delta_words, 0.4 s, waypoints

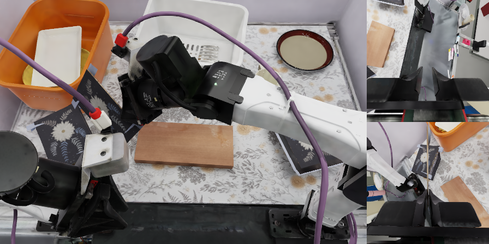R -131 499 296, -80 54 27, 53 40 75, 3. L -100 431 79, 81 59 -6, 18 -33 -93, 26. Camera 775, -1 88 48, 100 1 0

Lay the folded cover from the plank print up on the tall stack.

R left 105 down 17 away 15 tipnear 38 tipleft 12 close 3 L tipaway 0 open 1
